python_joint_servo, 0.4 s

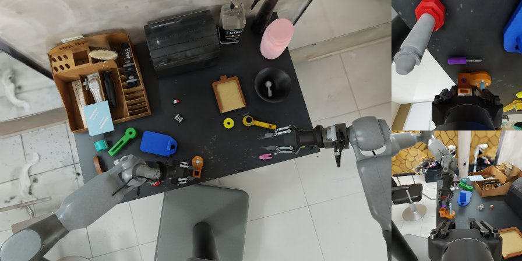R joints 54 44 -92 68 78 2 -83, 521 -95 233, -18 82 -54, 97 22 2, 30. L joints 132 22 -81 -112 123 -11 -42, 385 103 37, 3 -71 -71, 100 6 -1, 30. Camera 421 114 1150, 12 1 -99, 14 -99 1
right.servo_j([0.946, 0.770, -1.613, 1.187, 1.364, 0.033, -1.445])
right.gripper.move(0.030)
left.servo_j([2.298, 0.383, -1.422, -1.960, 2.153, -0.189, -0.740])
left.gripper.move(0.030)

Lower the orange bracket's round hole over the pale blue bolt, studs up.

left.servo_j([2.302, 0.387, -1.422, -1.957, 2.152, -0.184, -0.735])
left.gripper.move(0.016)
